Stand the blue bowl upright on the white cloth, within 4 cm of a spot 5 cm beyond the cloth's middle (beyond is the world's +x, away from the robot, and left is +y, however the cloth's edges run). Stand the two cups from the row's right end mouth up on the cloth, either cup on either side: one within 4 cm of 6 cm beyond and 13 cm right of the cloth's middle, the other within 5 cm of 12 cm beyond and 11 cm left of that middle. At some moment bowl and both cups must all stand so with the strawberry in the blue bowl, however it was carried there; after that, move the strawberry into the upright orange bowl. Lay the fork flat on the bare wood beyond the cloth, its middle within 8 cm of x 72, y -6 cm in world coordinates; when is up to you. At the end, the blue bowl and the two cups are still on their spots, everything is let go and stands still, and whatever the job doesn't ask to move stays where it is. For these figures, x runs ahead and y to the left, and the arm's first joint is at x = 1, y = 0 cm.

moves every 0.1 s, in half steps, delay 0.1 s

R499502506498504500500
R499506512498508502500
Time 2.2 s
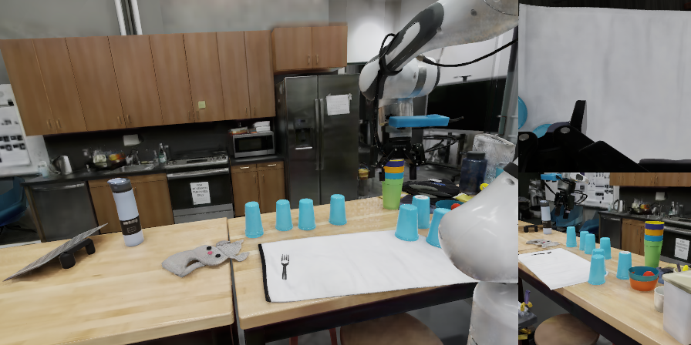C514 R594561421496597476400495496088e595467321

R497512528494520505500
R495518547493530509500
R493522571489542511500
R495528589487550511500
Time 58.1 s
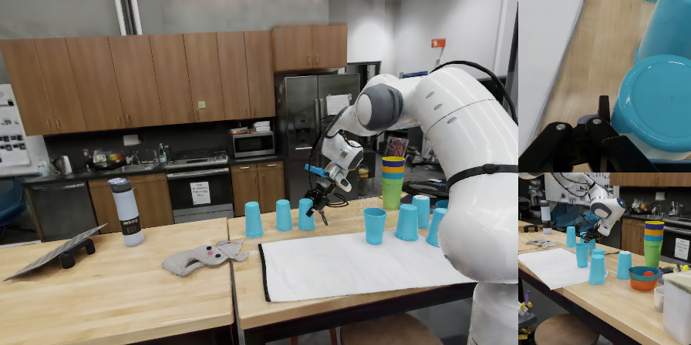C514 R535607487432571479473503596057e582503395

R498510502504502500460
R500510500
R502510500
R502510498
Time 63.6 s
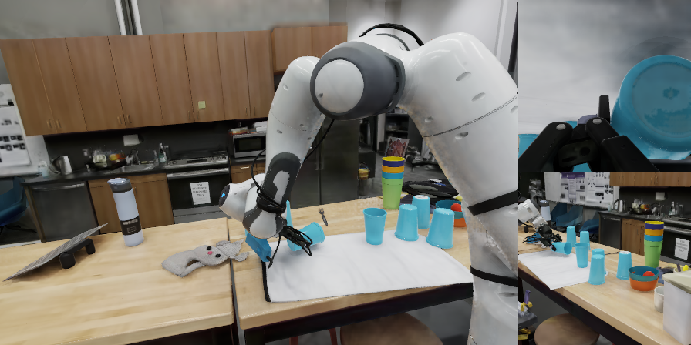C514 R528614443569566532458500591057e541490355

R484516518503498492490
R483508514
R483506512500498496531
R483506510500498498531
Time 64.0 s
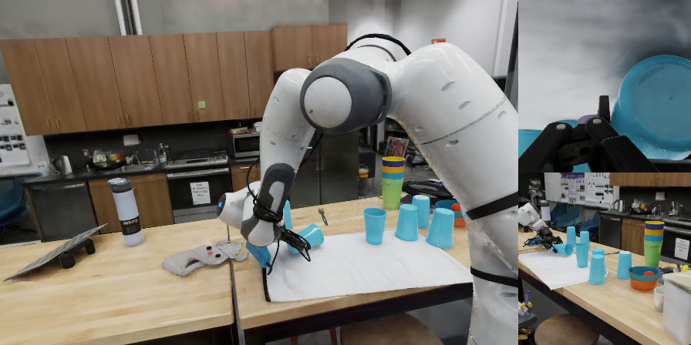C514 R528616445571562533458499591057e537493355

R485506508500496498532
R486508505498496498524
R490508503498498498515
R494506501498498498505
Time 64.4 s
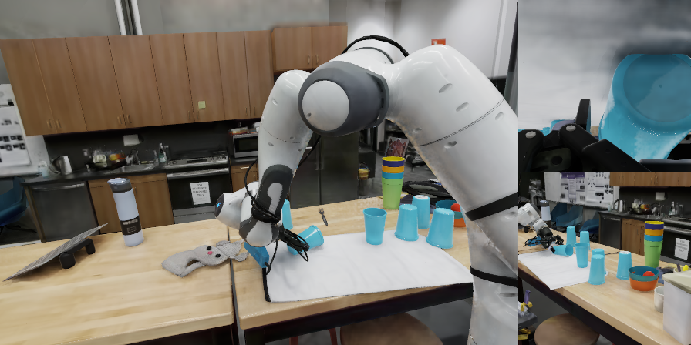C514 R527616446571561534458499591086e536494355

R498504500
hold
hold
hold
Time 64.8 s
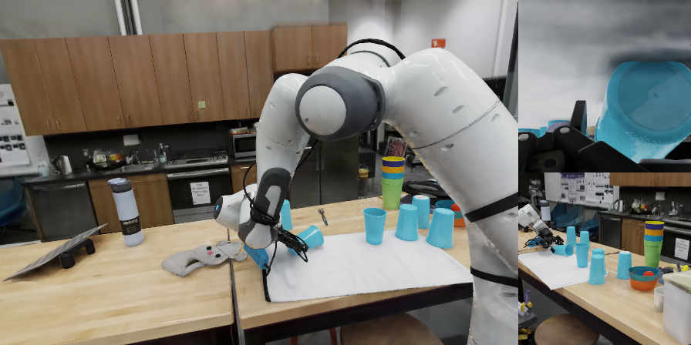C514 R526617446572561535457499590088e535495356

hold
R500498496
R500498496
R502498496496502504500
R502498498495502509500
R504498498490502519500
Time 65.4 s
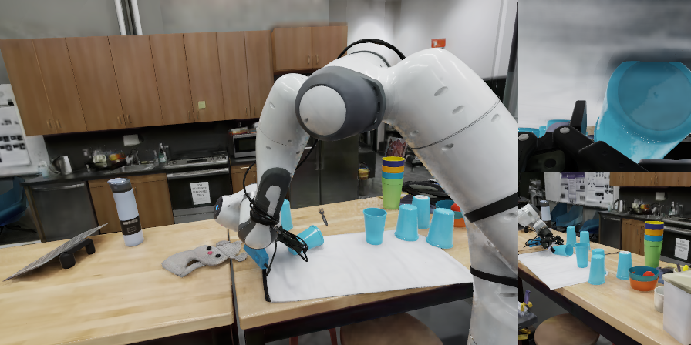C514 R526617446572561534457500590088e535495356

R504500498485502530500
R506500497480500542500
R510502495477500551500
R513500489475500555500
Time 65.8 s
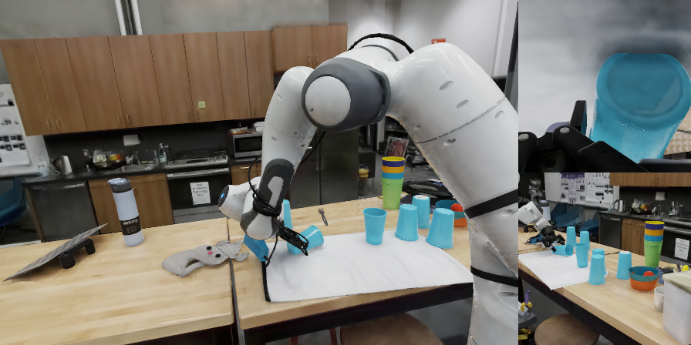C514 R526617448565570530457501590088e540492358

R513498485476500557500
R510498481476498557500
R508498479478498557500
R506498479478500557500
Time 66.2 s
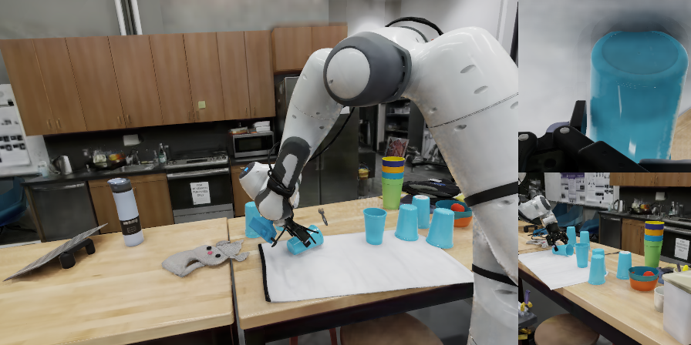C514 R527617449545587519458502591088e551485361

R506498481478500557500
R506498483479500554500
R509498485479500554500
R509498487481500552500
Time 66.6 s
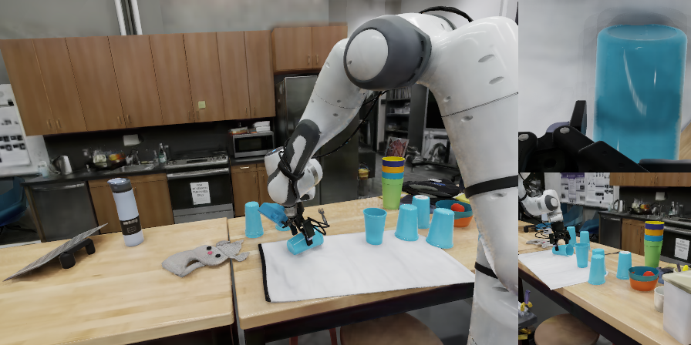C514 R528617449519598507457502590088e561481363

R509496489481500552500
R509496491483502550500
R512496495483502550500
R514496495483502548500
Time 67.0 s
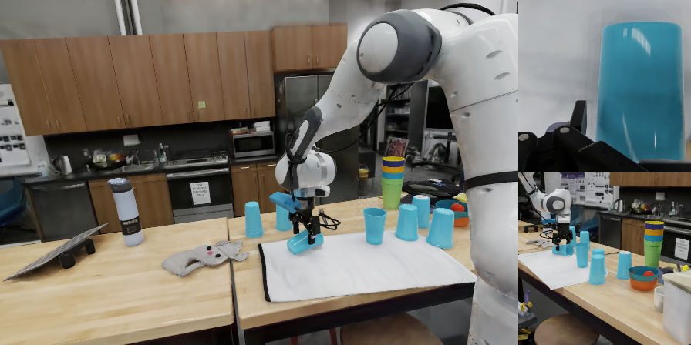C514 R528616448492600495456502590088e568479365

R515498490481502546500
R513496493479502546500
R510494497477502547500
R508496503478504542500
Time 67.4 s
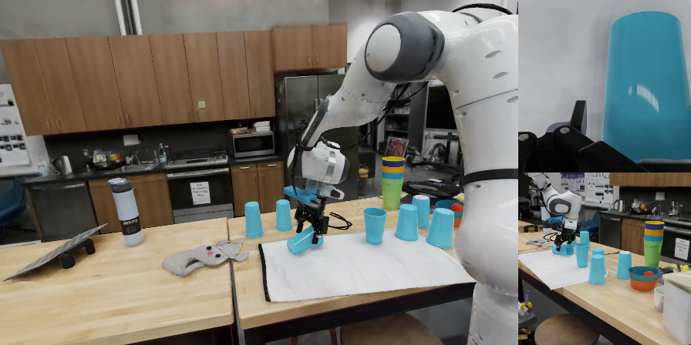C514 R529615447468593484456500590088e573480368

R507502509480504538500
R505512510485504528500
R503518508488504519500
R503520506491504511500
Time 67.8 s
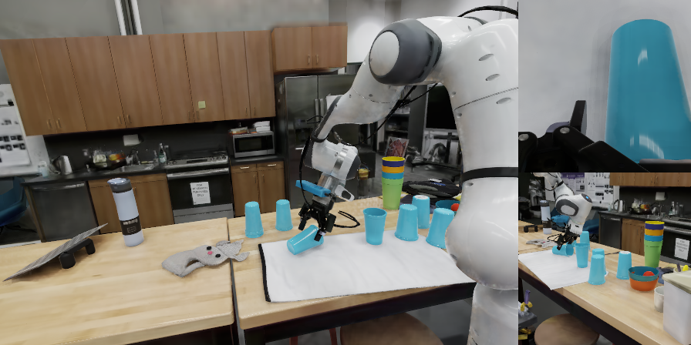C514 R530612447450583477456498590088e577481372

R501518506492504505500
R503518506494504501500
R505516506496506498500
R506516503496506498500
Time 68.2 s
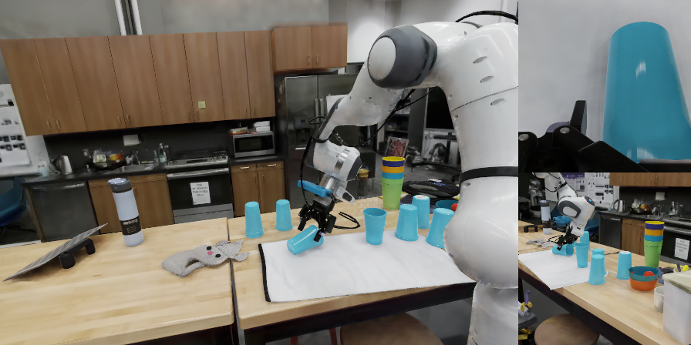C514 R530613447447581475455498589088e578482374

R508516503496506498500
R508512503496504498500
R504506504
hold
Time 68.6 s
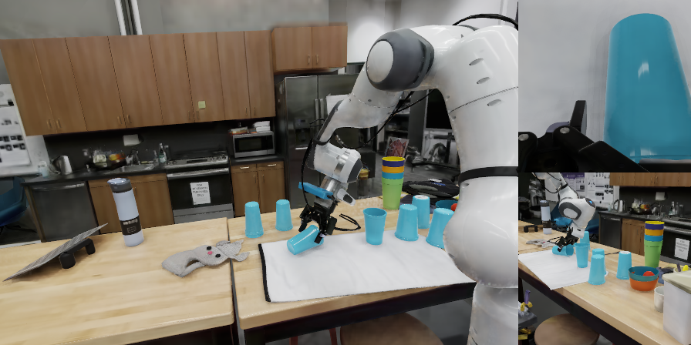C514 R530615448446580475456499590088e578483375

hold
R500496498
R500496498
R502498496
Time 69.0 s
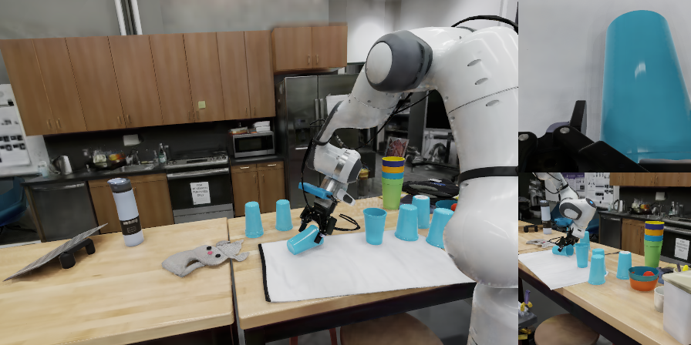C514 R530615448446580475457500590088e578484376

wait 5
R504500498
R504502498
R506506497502496498494
R508510499502492498494
R508512499502492498494
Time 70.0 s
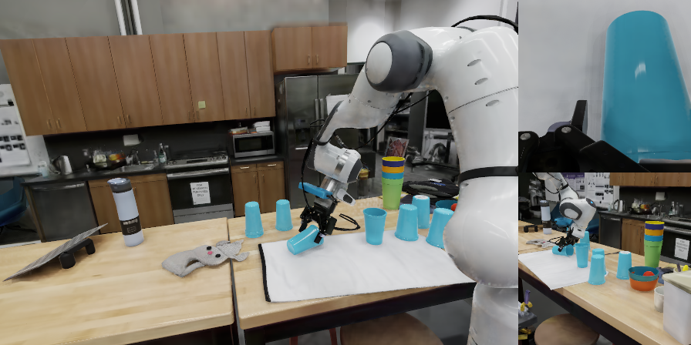C514 R530615448446580474457500590085e578484376

R508514499502492498500
R506512501502492500460
R506512501502492500460
R504512502502494500460
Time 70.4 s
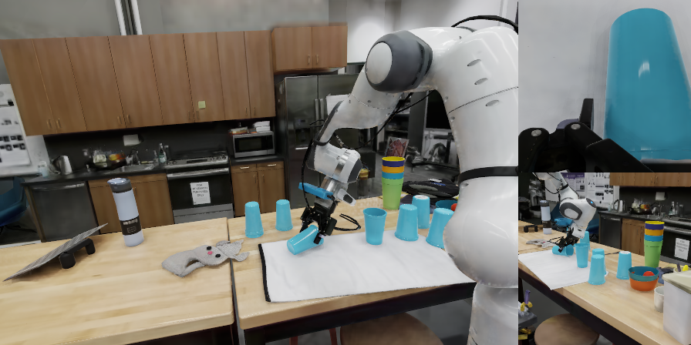C514 R531615448447581474456500590073e578484376

R504512502502494500460
R504512504502494500460
R504512504502494500460
R504512504
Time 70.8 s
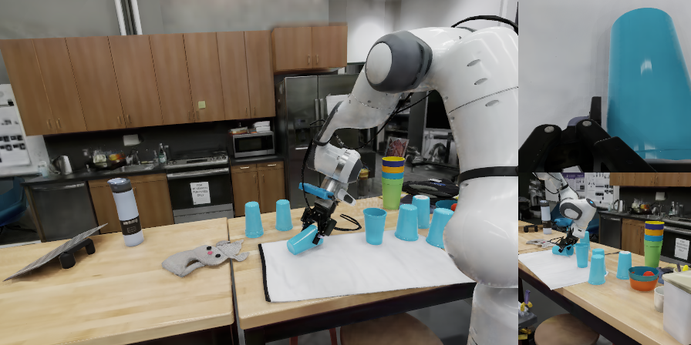C514 R531615448447581473455500589068e578484376

R504512504
R504510504
R502510504
R504506504501500494490
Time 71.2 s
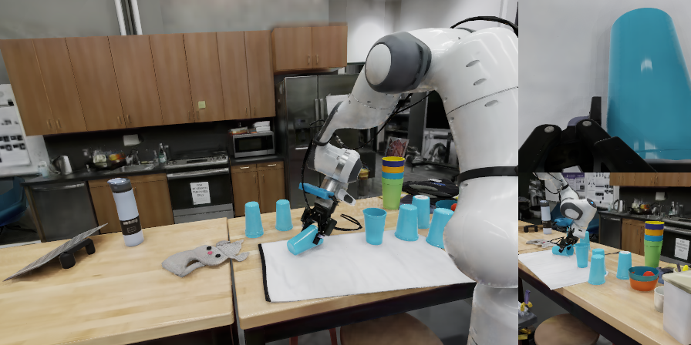C514 R531615448447580473453500589068e578484376

R504500504503500492490
R504484504508502481490
R504466504513504473490
R502450504518506464490
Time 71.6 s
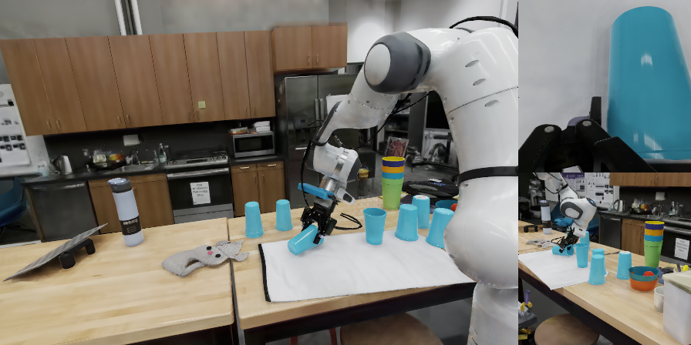C514 R532615448451583473451500587068e577484375

R500434498522506462490
R499434492519508470490
R500438484516510480490
R504454481511510489490
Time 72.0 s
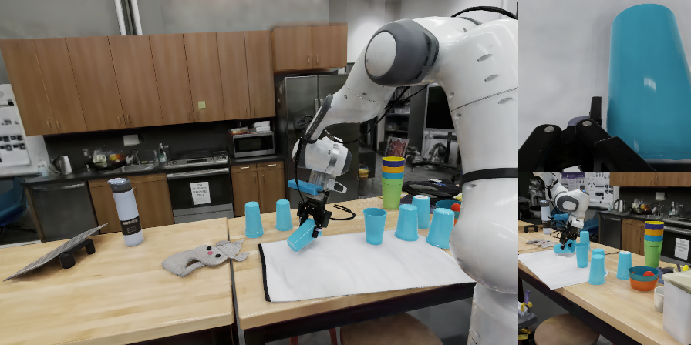C514 R531611451467592479450502587067e575481370

R508468481508510495490
R508476483504508498490
R504480483504508500490
R503480486504508500490
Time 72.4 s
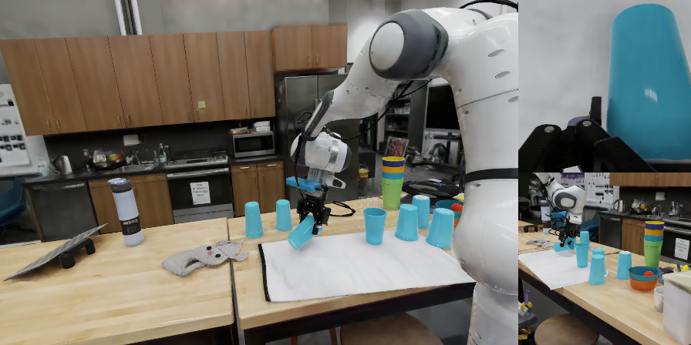C514 R532608450470594481450502587067e575479367

R501480486504508500490
R499480486504506502490
R499482488
R499488492
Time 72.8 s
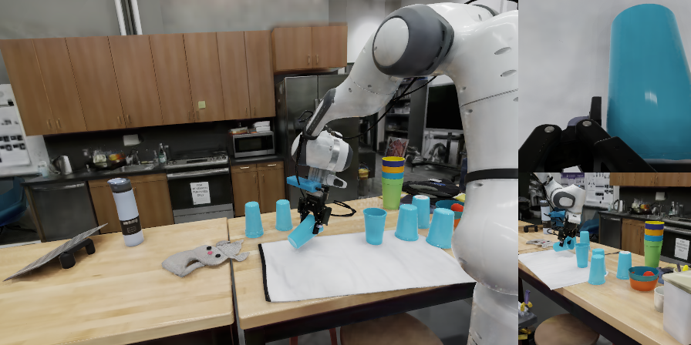C514 R532607449470594483453501588067e576477365

R498494496
hold
R496504502
R494506505
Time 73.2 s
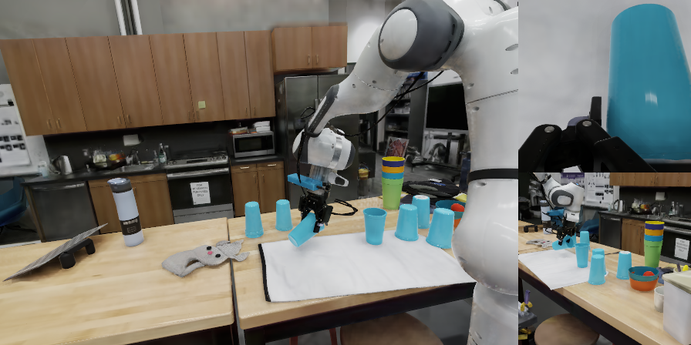C514 R533605448470594485453500588067e577476363

R494506505
R496506504
R497506506
R499506506
